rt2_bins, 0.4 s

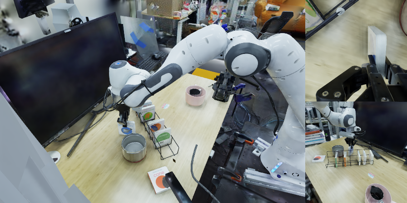R 687 222 85, 0 -1 -100, -38 93 -1, 13. Camera 189 731 798, 42 -65 -63, -84 -55 0

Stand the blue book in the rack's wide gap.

0 128 127 191 128 128 129 255
